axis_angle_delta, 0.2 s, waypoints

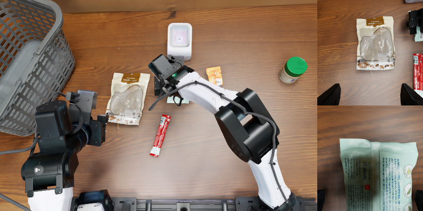R 418 22 24, 40 -2 -92, -3 -100 1, 97. L 235 242 241, 64 -11 -76, -17 -99 0, 59. Camera 24 34 915, 34 5 -94, 0 -100 -5

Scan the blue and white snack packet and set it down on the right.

right position: 0.0 -1.0 -0.8; rotation: -0.50 0.70 -0.52 1.0; gripper: 9.8
left gripper: 6.0
